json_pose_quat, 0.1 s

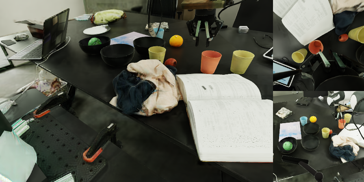R 749 -72 118, 1 -10 -99, -12 99 -10, 39. Camera 53 -317 378, 60 54 -59, 65 -76 -2
{"arm": {"position": [0.749, -0.072, 0.118], "rotation": [0.000, 0.062, -0.997, 0.053], "gripper": 0.039}}

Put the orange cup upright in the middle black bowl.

{"arm": {"position": [0.747, -0.076, 0.115], "rotation": [-0.003, 0.075, -0.995, 0.058], "gripper": 0.038}}
